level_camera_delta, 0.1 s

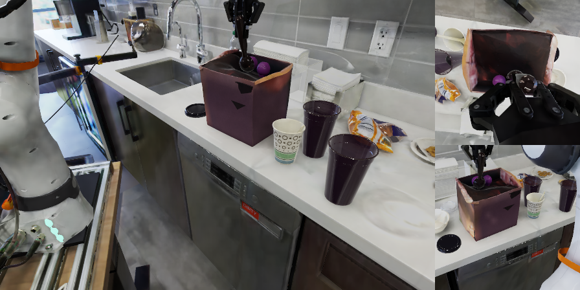R 67 164 860, -6 100 -8, -73 2 68, 28. Camera 478, -2 55 83, 100 4 0

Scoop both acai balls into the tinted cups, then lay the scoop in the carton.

R493509492512501489473
